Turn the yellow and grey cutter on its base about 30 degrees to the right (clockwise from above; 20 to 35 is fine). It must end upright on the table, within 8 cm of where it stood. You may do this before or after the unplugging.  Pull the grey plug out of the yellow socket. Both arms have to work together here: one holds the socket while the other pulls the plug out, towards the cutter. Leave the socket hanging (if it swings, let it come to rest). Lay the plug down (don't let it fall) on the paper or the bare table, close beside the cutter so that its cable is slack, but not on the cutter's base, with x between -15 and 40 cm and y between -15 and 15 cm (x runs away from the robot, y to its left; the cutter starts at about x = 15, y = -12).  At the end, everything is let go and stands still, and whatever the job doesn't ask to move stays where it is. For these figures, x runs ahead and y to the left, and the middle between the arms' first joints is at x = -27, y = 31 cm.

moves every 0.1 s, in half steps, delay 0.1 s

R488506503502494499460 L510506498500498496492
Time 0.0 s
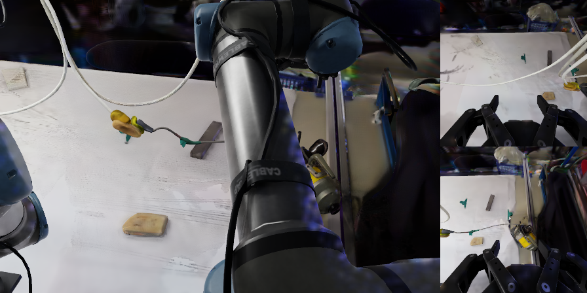C538 R538598437510589545598499481087 L359593467505587549599503484087

R476512506505490496460 L519512498501494491492
R452526514510478493460 L542526495501488482493
R438532518514472492464 L553534493501484476500
R414546523517460488479 L573544488499480468500
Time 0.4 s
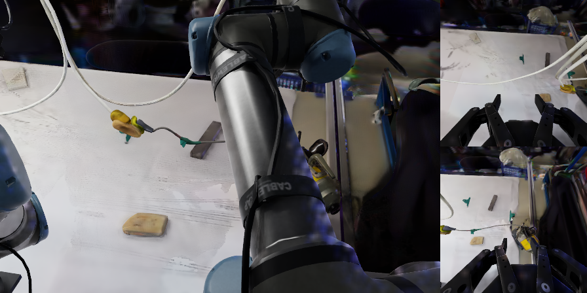C538 R531602439507586551600496492047 L365597467510586550599494491079

R403550526519456488489 L580550490500476463500
R393556528520452485500 L589554490501474461500
R393554530521452487500 L589556488502474460500
R393554528520452485500 L590554488502474460500
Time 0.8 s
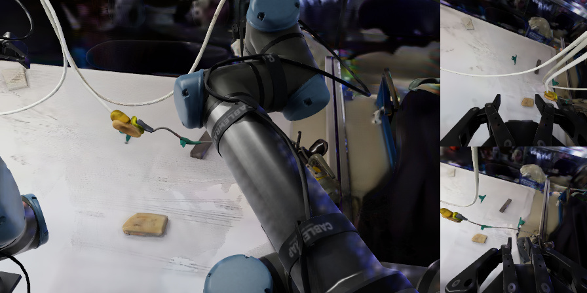C538 R512612444498579562597487520036 L380607465523582553595470506079

R394554528521452487500 L589554488501474461500
R394556528520452485500 L589554488501474461500
R394556528522452486500 L589554488501474461500
R393558528520452485500 L589554488500474459500
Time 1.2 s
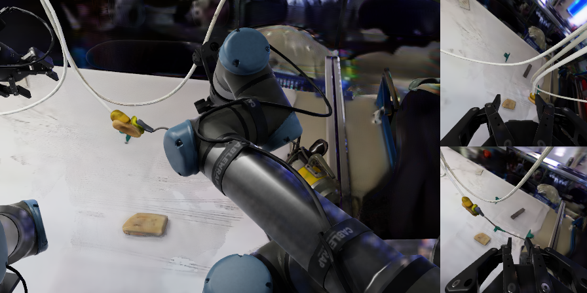C538 R493622449484571569585475545036 L396617463533574558582447521079

R393556528521452487500 L589554488500474459500
R393558528520452485500 L589554488501474461500
R393558528520452485500 L590554488501474461500
R402552524518456486500 L580550490500478463500
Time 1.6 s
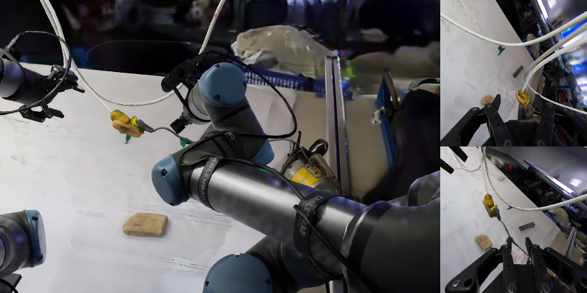C538 R473632454469564571566461564036 L413626461540564565562428532079

R414548522517460488500 L571548489501480467500
R433536516514470492500 L553536493501484476500
R447530514510476493500 L544530492500486480500
R465518509507486495500 L527518497499492487500
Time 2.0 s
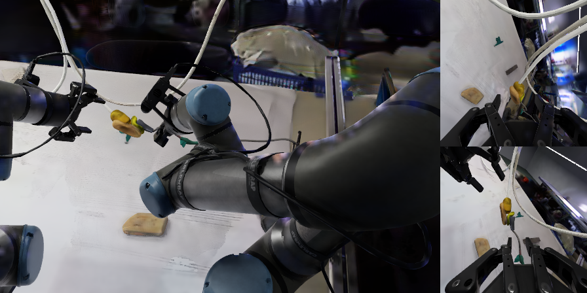C538 R460639458458559568548451572036 L423633459544557570544419538079

R476514506505490496500 L520514496498494490500
R490506502 L508506499
R496502502 L504504498
hold
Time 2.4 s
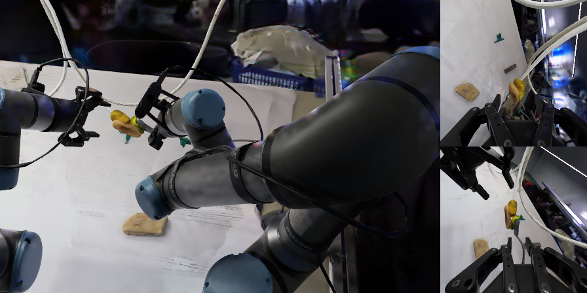C538 R457641459456559568544449573036 L426635459544555571540417540079

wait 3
R492508508 L507510512
R487516514 L515520526503502501500
R478524525 L523532538
R477526527 L524532542
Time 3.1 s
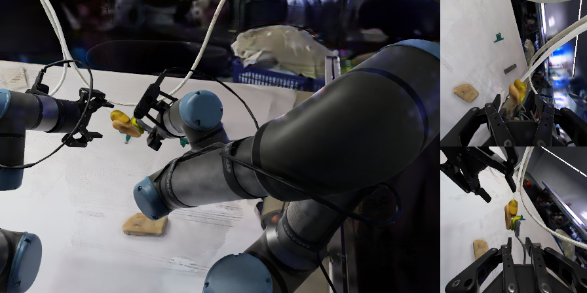C538 R455643461456559568544449573036 L428638463545555571541417538079

R477526527 L522528536
R480526526 L520522531
R485518521 L514514522
R490514517 L512510517
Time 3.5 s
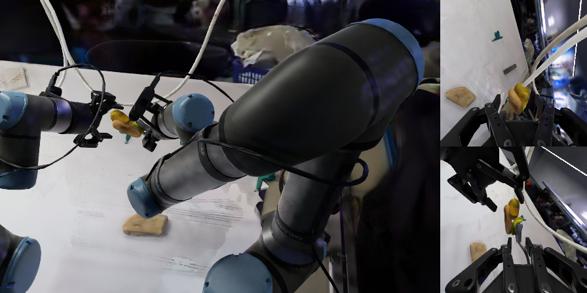C538 R451647465456559568544449573036 L432643468545555571541417539079

R493508509 L506504508500500500460
R494506507 L502500504500500500460
R497504503498498501464 L501498502500500500460
R499502503498498501464 L501498502500500500460
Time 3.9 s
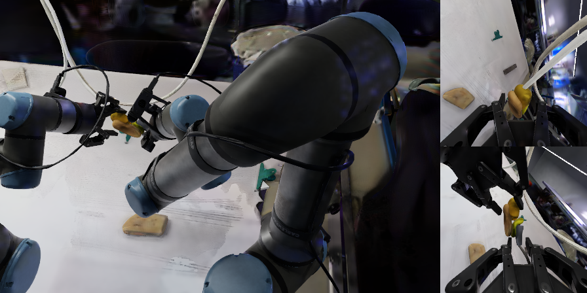C538 R450649467456559568544449574035 L433643469545554571541417538053

R501500502500500500464 L498502501500500500460
R500500500500500500480 L498502501500500500460
R500500500500500500485 L498502501500500500460
R500500500500500500485
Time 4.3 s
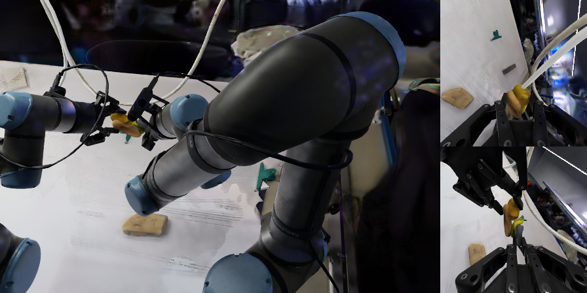C538 R450649467455559567544449574015 L433643470545554571540417538052

R500500500500500500485
hold
hold
hold
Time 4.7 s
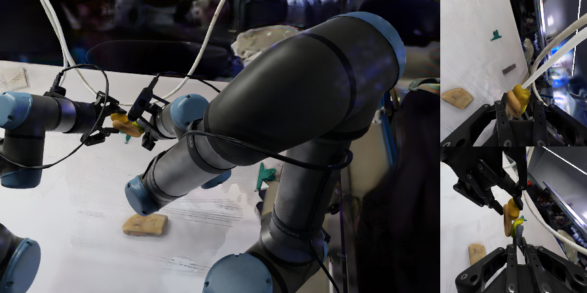C538 R450649467455559567544449574015 L433643470545554571540417538052

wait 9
R504502498
R508504499
R518510497
R526514495
R540522492
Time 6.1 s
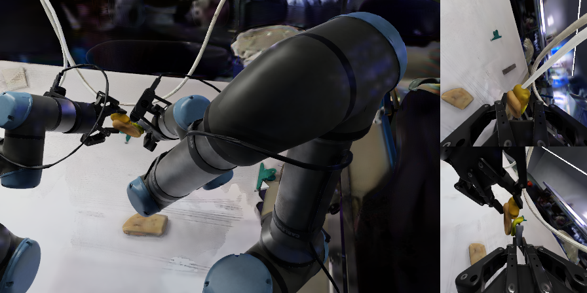C538 R451649467455559567544449574015 L433643470545554571540417538052

R545526489
R565538485496504495490
R579548482491506493490
R593562478483512490490
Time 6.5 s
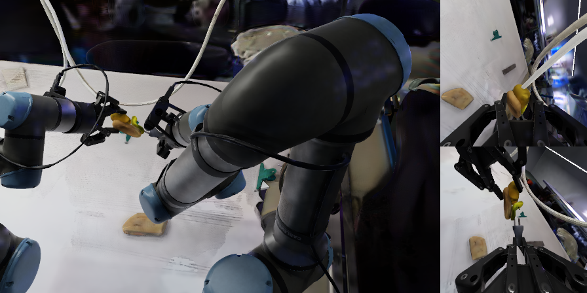C538 R463656464458561567545450574015 L433643470545554571540417538052

R597572478477516488490
R598582480475518487490 L498502501498498501527
R596586481475518487490 L498502501498498501527
R590592481475518487490 L498504501498498501527
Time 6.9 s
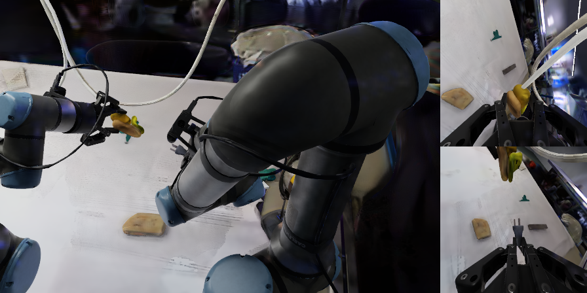C538 R481670460469574560549458576015 L432644470544555571541417539059

R588594482476518484490 L500500500500500500520
R583600484476518484490 L497494493500500500507
R581604485474518485490 L491488484
R573608487474518485490 L480474469
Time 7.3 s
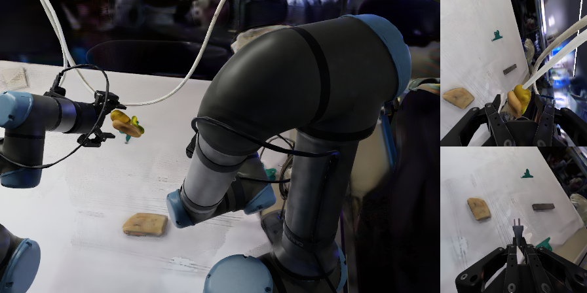C538 R496688457483585551554465577015 L432643468544555571541417539079

R569608488474518485490 L475466461
R561612489477516488490 L469450452
R555614492480514489490 L468446451
R543610493489508494490 L472436455
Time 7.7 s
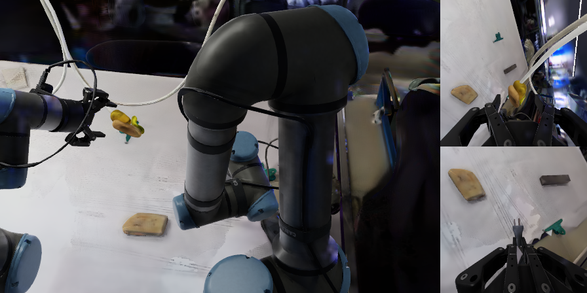C538 R506705455494592540559471576015 L428637462544555571541417539079

R534600494496504495490 L478432464
R524580494 L484434477
R517564495 L487440484
R510540498 L494454492
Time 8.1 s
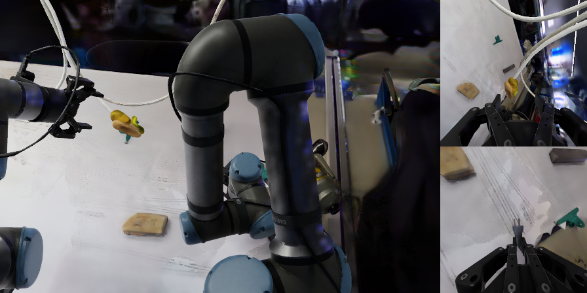C538 R512723454497593537560472575015 L423624455544555571541417539079

R506528499 L498464494
R503512501 L499482498
R500506500 L497492499
hold
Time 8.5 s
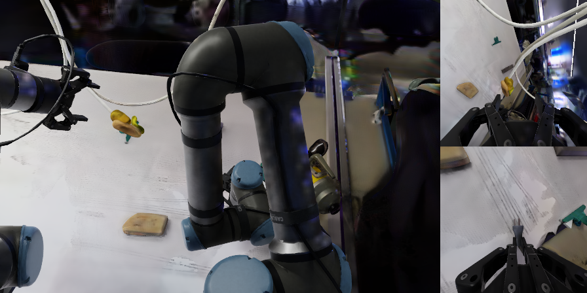C538 R513727454497593537560472575015 L423620454544555571541417539079

hold
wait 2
R502502499
R502504499
R502506499
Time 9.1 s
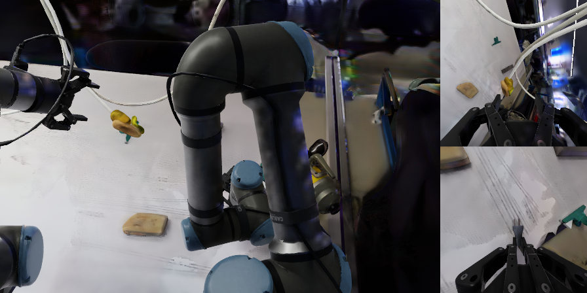C538 R513727454497593537560472575015 L423620454544555571540417539079

R500506500
R500506500
R501506502
R501506502
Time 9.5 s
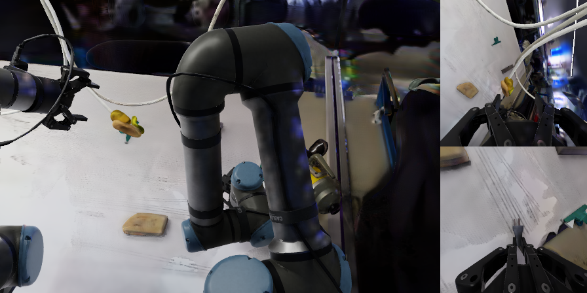C538 R513728454497593537560472575015 L423620454544555571541417539079

R501506502
R500500500
R500500500
hold
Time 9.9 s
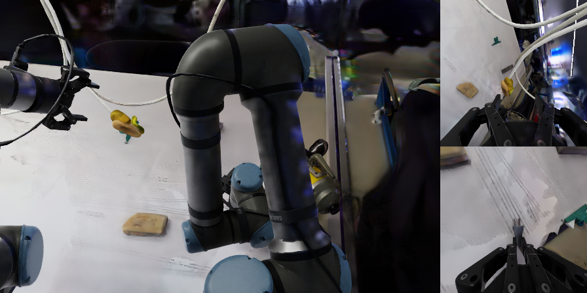C538 R513729454497593537560472575015 L423620454544555571541417539079

hold
hold
R500498500500500500519
R500496500500500500519
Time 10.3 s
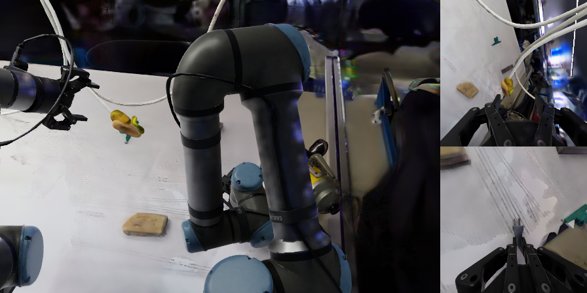C538 R513729454497593537560472575015 L423620454544555571541417539079

R499486498500500500519
R497478499500500500512
R498452494
R496432491
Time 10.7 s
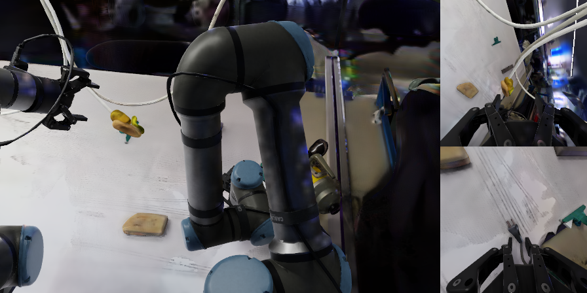C538 R512725454497593536560472575034 L423620454544555571541417539079

R500396480504490498500
R502378473505478496500
R507366465508462494500
R510368461509456492500
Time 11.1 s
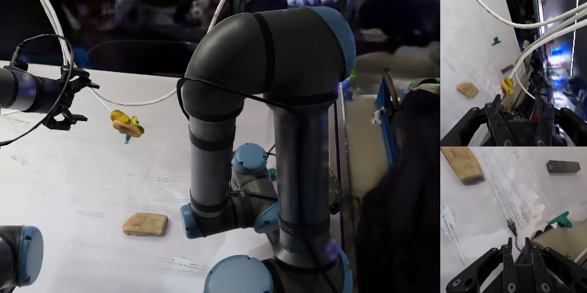C538 R513707450496592538553470580034 L423620454544555571541417539079

R518372455511452491500
R522372454509454492500
R529374451509454492540
R529374451509452492540
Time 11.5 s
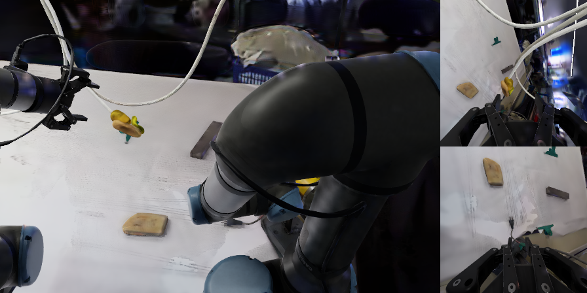C538 R516681441488590541522462590034 L423620454544555571541417539079

R537378449511452491540
R541380448511452491538
R554384449511454491526
R561386448509452492514
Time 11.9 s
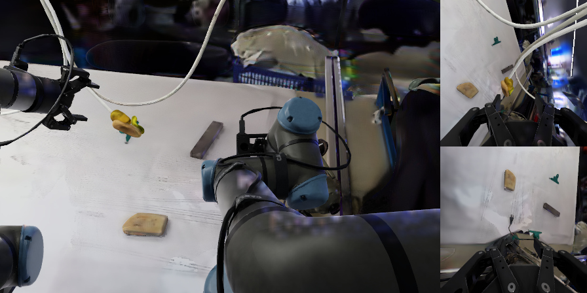C538 R523662433481589542496456590077 L423620454544555571541417539079

R575396453509452492500
R584402458509452492500
R606426472511454491500
R617442485509454492500
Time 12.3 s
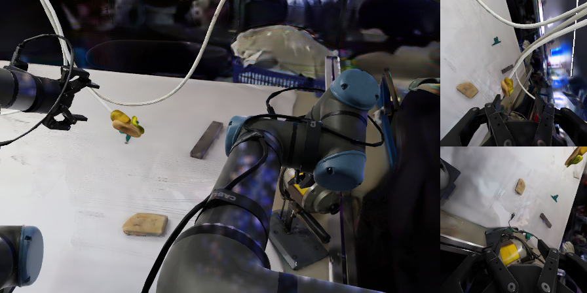C538 R539641424472587540463452580085 L423620454544555571541417539079

R614476503508458492500
R600492516508462494500
R575510523505474496500
R559510521504484498500
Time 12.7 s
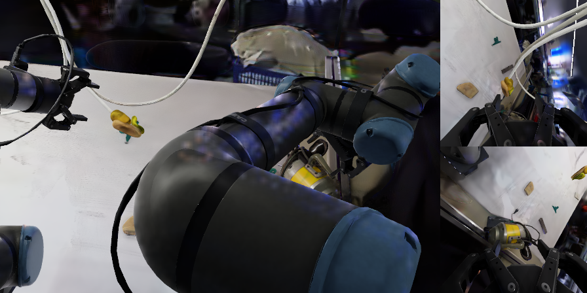C538 R558639425467587537444450566085 L423620454544555571541417539079

R535510516502494499500
R524508511
R509502505
R503500503
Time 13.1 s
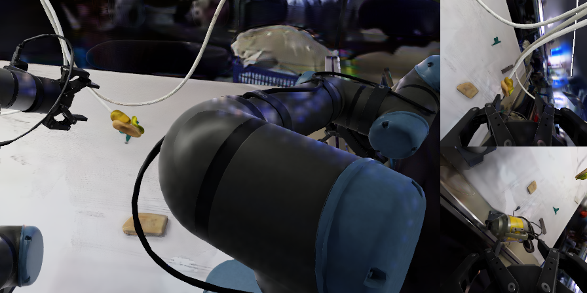C538 R563641428466586537442450564085 L423620454544555571541417539079

hold
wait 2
R494508502
R491516504
R485526506497502499500
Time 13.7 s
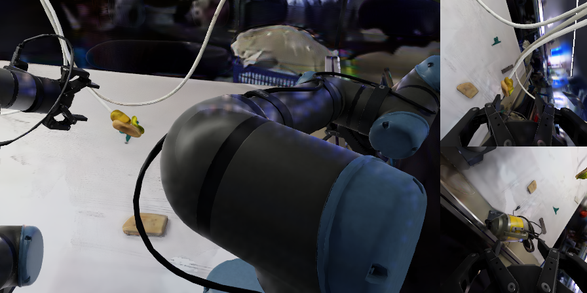C538 R562642428466586537442449564085 L423620454544555571541417539079

R485528506
R485530506
R490518502
R491520504
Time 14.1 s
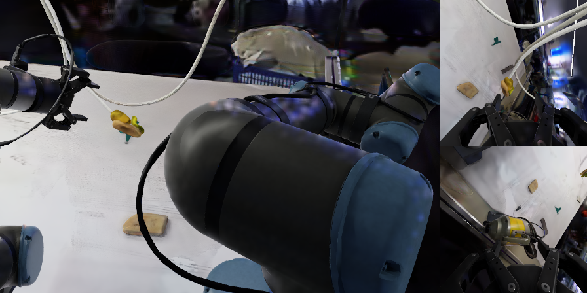C538 R560646429467587537442450565085 L423620454544555571541417539079

R490522507
R491526508
R492522508
R494518507
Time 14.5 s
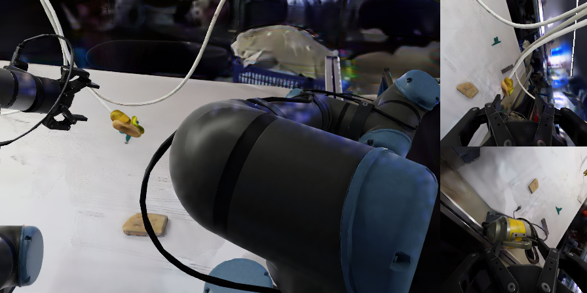C538 R558650431467587537442450565085 L423620454544555571541417539079

R493510505
R495504504
R495498504
R495498504
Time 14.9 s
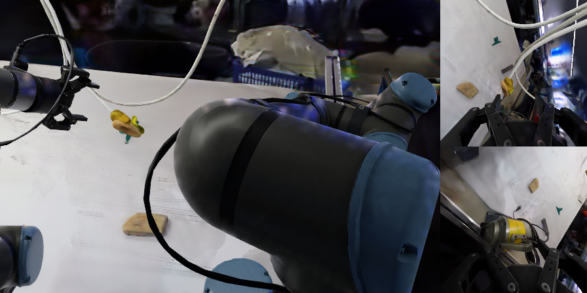C538 R558651432467587537442451565085 L423620454544555571541417539079

R495496504
R493494505
R490492507
R486490508503502501500
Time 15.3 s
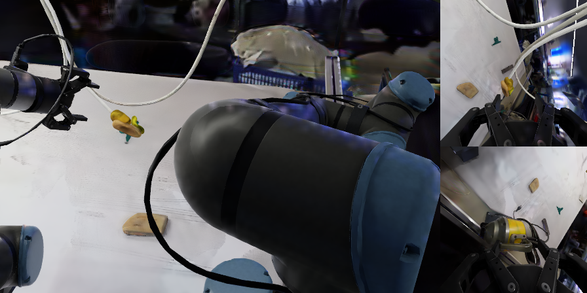C538 R557651432467587536442452565085 L423620454544555571541417539079

R480486509503506501500
R500500500500500500500
R500500500500500500500
R506502498
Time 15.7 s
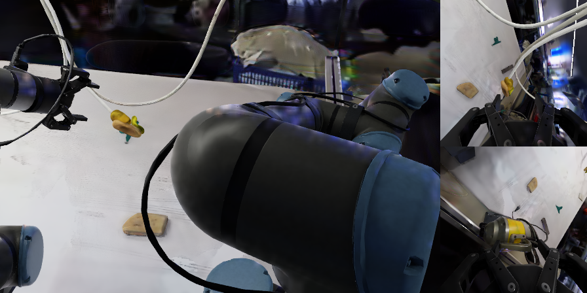C538 R556651432468587536443451566085 L423620454544555571541417539079

R498496494
R500496496
R504500494
R502502499
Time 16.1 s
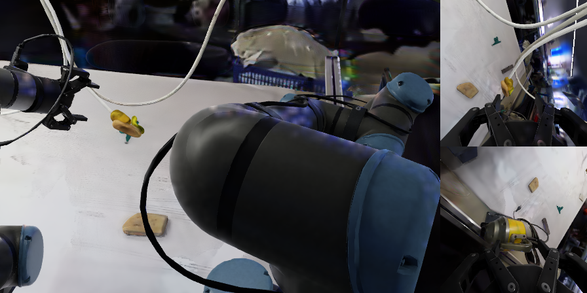C538 R557651431468587537443451566085 L423620454544555571541417539079

R510504502
R509504501
R509502501
R502500499
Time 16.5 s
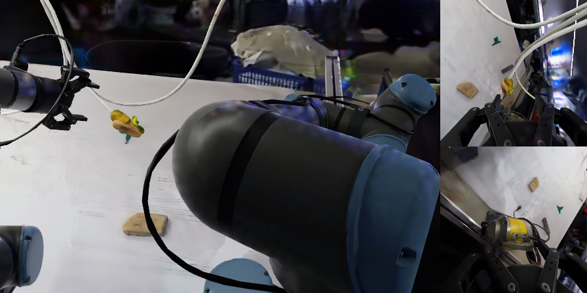C538 R558651431467587537443451566085 L423620454544555571541417539079

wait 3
R498500501
R496498502
R495498504
R497496503
R495496504
R496494506
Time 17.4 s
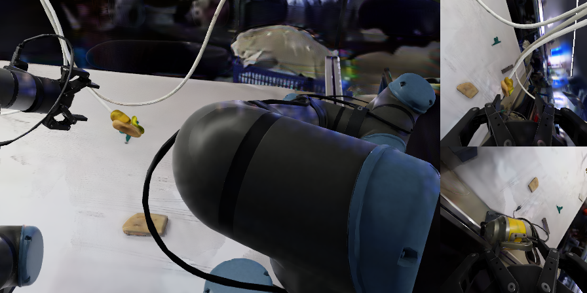C538 R557651431467587537443451566085 L423620454544555571541417539079

R494494507
R494494507
R492492508
R493490509
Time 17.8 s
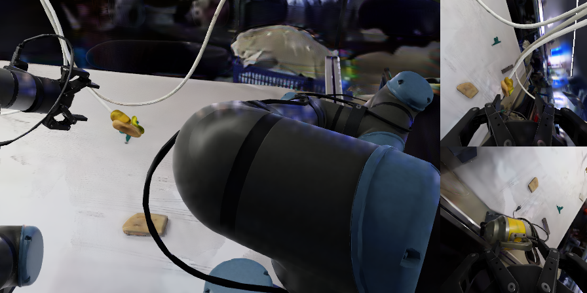C538 R557651432468587536443451566085 L423620454544555571541417539079

R493490509
R493490509
R495492509
R494492507
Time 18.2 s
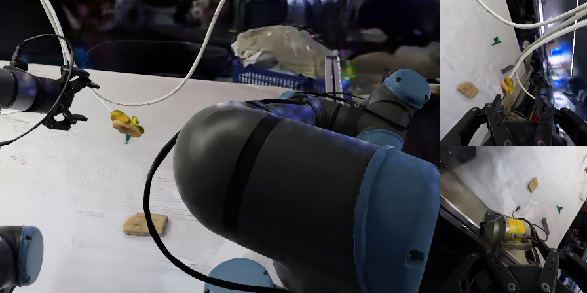C538 R556650433468587536443451567085 L423620454544555571541417539079

R496494506
R496494506
R498494505
R498494505
R498494505
R498494505
R496494506
R495492509
R493492509
R493490509
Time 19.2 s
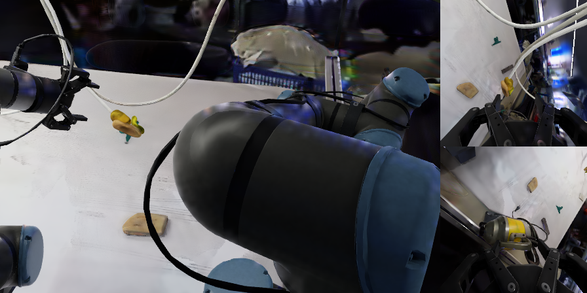C538 R555650433468587536443451567085 L423620454544555571541417539079

R491492504502504499500
R490494502502506499500
R486494497503510501500
R483494496503512501500
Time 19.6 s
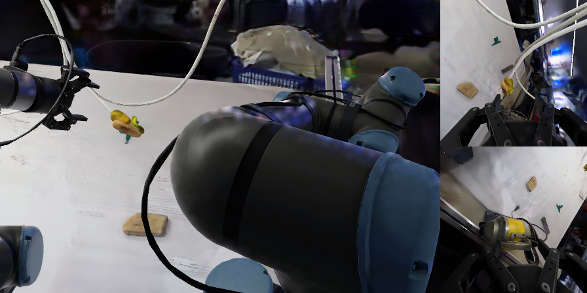C538 R554649433469587537446452568085 L423620454544555571541417539079

R475496493503518501500
R473496492502520499500
R470496491500522500500
R470496491500522500500
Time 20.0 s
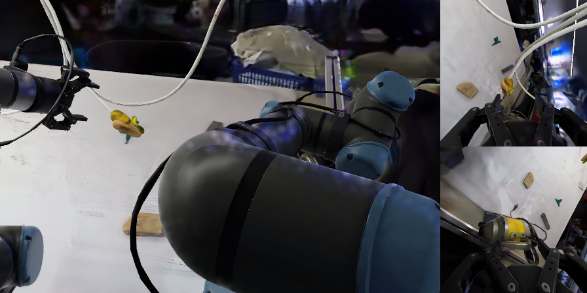C538 R550649431474587541454452575085 L423620454544555571541417539079

R469496494503522501500
R470496495503522501500
R471496497503520501500
R500500500500500500500
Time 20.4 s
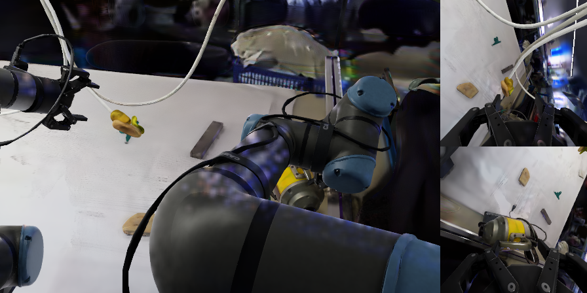C538 R548650429479588543462452579085 L423620454544555571541417539079

R500500500500500500500
R500500504
R505498507
R508500503
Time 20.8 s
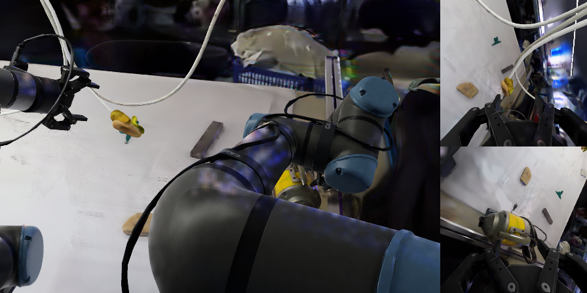C538 R549650429479588543462452579084 L423620454544555571541417539079

hold
hold
hold
hold
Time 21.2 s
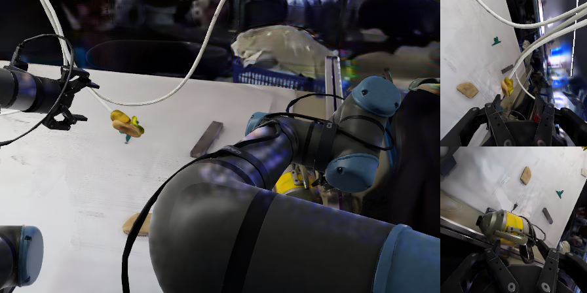C538 R549650429479588543462452579084 L423620454544555571541417539079

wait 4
R502494495
R503486492
R508468483
R510454478
R514444472
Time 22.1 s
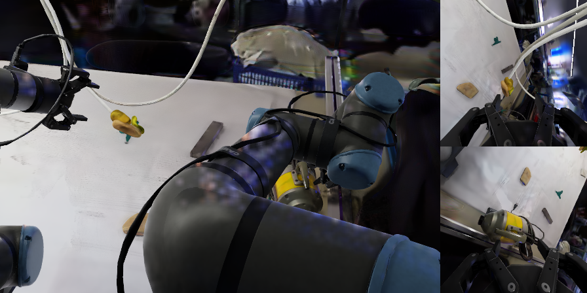C538 R550645427479588543462452579084 L423620454544555571541417539079

R514444472
R512454477
R508466483
R502484490
